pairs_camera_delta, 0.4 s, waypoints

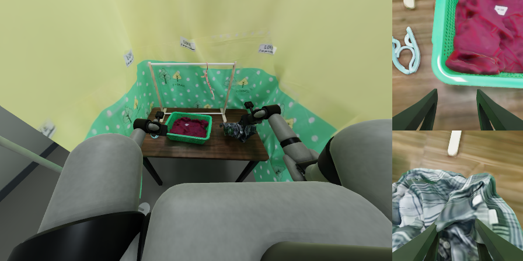R 325 -60 752, -12 11 99, 98 -14 13, 39. L -217 4 729, 9 10 99, 99 10 -10, 44. Base. Camera 688, 0 -69 -72

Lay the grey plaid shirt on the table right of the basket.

R: position x=+2 y=-9 z=+15 rotation rx=+0.0 ry=+0.0 rz=-0.1 grip=-39 | L: position x=+0 y=+0 z=-1 grip=+1 | base forward=+0 left=+0 turn_left=+0.0
